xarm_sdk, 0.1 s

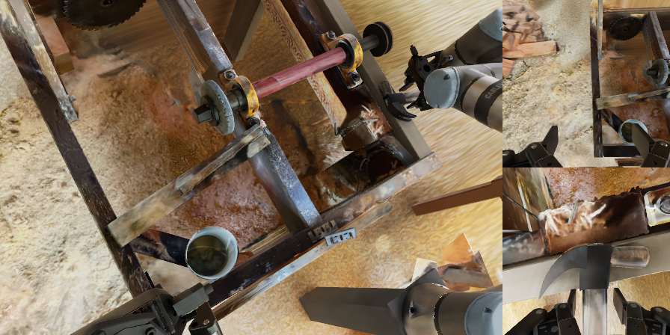R 477 -524 21, -3 3 -100, 98 -22 -3, 49. L 375 312 428, 48 2 -87, 1 -100 -2, 88. Camera 393 278 866, 11 -35 -93, -48 -84 25
right.set_servo_cartesian([477.2, -523.8, 20.9, -178.1, -1.3, 77.5])
right.set_gripper_position(478)
left.set_servo_cartesian([375.1, 311.7, 428.3, -178.9, -29.0, -0.1])
left.set_gripper_position(850)

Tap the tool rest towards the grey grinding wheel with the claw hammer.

right.set_servo_cartesian([475.4, -523.6, 18.0, -177.7, -1.4, 77.9])
right.set_gripper_position(605)
